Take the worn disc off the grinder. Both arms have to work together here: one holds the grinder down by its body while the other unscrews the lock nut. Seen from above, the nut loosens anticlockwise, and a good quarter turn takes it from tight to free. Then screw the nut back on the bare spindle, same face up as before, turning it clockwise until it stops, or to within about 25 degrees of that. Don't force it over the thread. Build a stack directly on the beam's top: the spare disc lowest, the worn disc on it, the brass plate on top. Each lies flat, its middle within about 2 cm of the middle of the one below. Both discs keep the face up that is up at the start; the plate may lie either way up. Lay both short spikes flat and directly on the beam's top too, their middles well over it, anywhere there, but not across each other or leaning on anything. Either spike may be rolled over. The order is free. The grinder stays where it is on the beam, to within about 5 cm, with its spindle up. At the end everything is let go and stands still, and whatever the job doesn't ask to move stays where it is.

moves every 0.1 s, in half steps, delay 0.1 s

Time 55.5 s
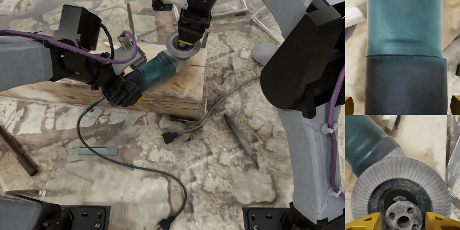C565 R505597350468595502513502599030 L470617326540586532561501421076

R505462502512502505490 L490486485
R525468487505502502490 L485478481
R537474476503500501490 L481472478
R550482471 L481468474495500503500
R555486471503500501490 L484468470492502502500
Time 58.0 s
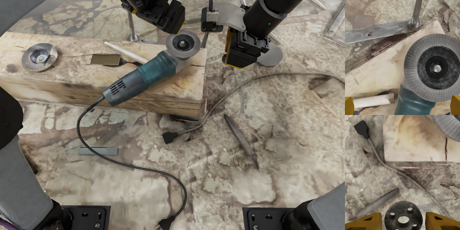C565 R529591328468595503513501599030 L493587352528588538581500441076

R496502502 L502538487481492515500
R496502502 L499538485483492514500
L501534488484492513500
L502536487484494513500
L503536489484494513500
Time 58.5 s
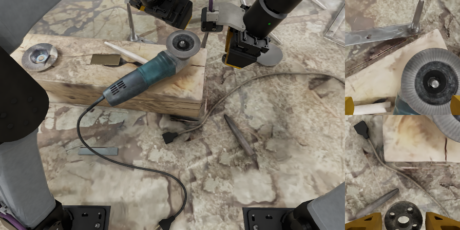C565 R529591328468595504513501599030 L496587355526589537583499444076

L500536487484496513500
L499538485484496513500
R501504502 L496538484484496513500
R501506502 L495536482484496513500
L493536479484496513500
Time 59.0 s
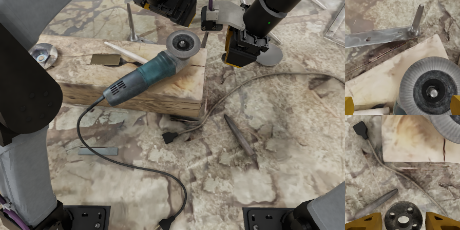C565 R529591328468595504513500599030 L498588357525589537584499445076

L492534477484496513500
L492534477484498513500
L492534477486498512500
L493532479488498511500
L491524484490498507500
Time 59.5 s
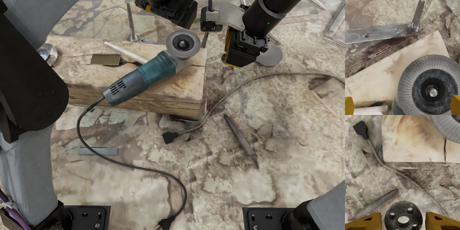C565 R529591328468595503513501599030 L498589356523591534584500446076

L492518489494498506500
L492514493495500503500
L495512496
L496510497
L497506499
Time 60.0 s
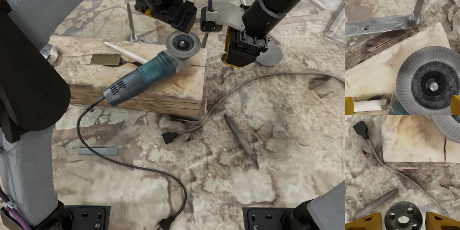C565 R529591328468595503513501599030 L497591354520593532584500446076

hold
hold
hold
L503504501500500500460
L503510501500500500460
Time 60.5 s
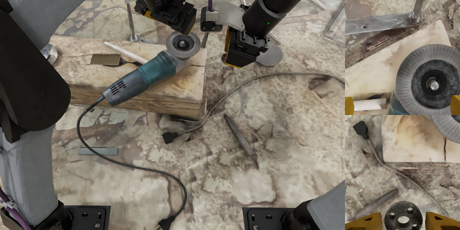C565 R529591328468595503513501599030 L497592354520593531584500446067

L503524501500500500477
L502532504
L506522511505500497500
L510506519511500494500
L513496525514500492500
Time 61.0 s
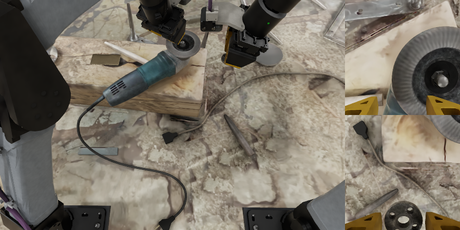C565 R529591328468595503513501599030 L495600351516595525584500446035

L512494523514500492500
L511494521512500493500
L511490521514500492500
L510488522514500492500
L509490520512500493500
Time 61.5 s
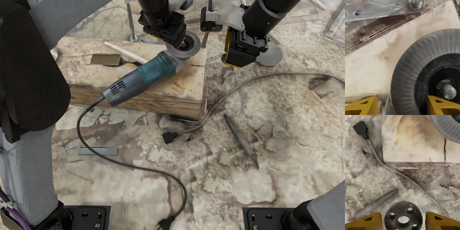C565 R529591328468595503513501599030 L496603352517595526584500446035

L509490518512500493500
L509490518512500493500
L509490518512500493500
L509490518511500494500
L509490518511500494500
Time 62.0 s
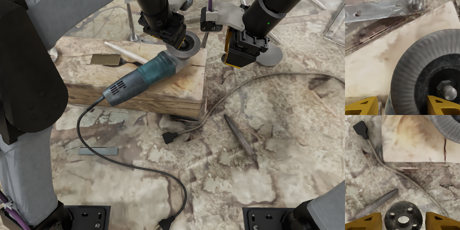C565 R529591328468595503513501599030 L496603352517595527584500446035

L509490518511500494500
L509490518511500494500
L509492518511500494500
L509492518511500494500
L509490518509500495500
L509490518509500495500
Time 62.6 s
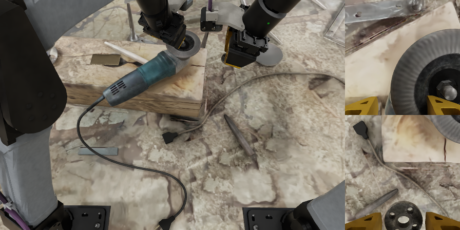C565 R529591328468595503513501599030 L496603352518595527584500446035

L509490518509500495500
L509490518509500495500
L509490518509500495500
L509490518509500495500
L509486518509500495500
L512482518509500495500
L512480518509500495500
L512478518509500495500
L512478518509500495500
L512478518509500495500
L511480517509500495500
L511482517509500495500
L510486515507500496500
L507494510
L506498506
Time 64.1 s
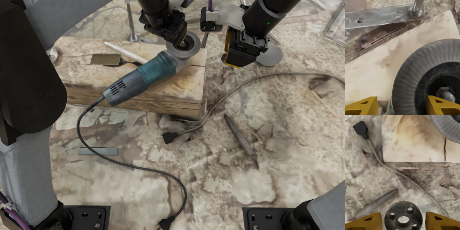C565 R529591328468595503513501599030 L497602354519594530584500446035

L504500503
hold
hold
hold
hold
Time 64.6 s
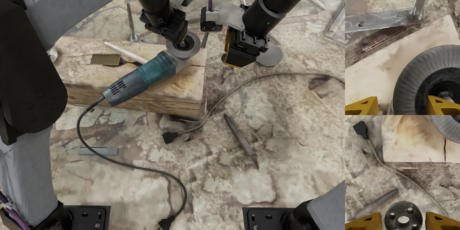C565 R529591328468595503513501599030 L497602355520593531584500446035

hold
L501502497500500500465
L501502497500500500465
L500502496500500500486
L501504493500500500487
L502502495500500500487
L500502496500500500487
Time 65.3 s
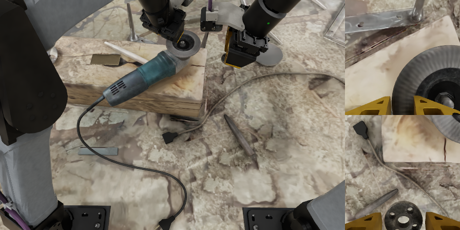C565 R529591328468595503513501599030 L497602355520593531584500446014

L502500495
L501496493
L501488493
L499482494
L499472494
L499464494
L499456494
L500448496
L499442494
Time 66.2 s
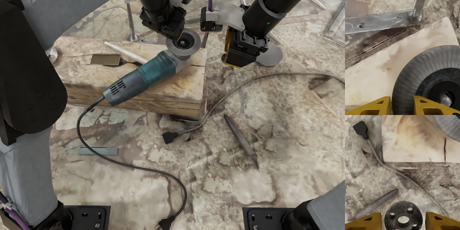C565 R529591328468595503513501599030 L497600355520593532584501446014

L496440493
L471450488495500503490
L447462485493498504490
R496500502 L419480484491500505490
R492502506 L400478488493500504490
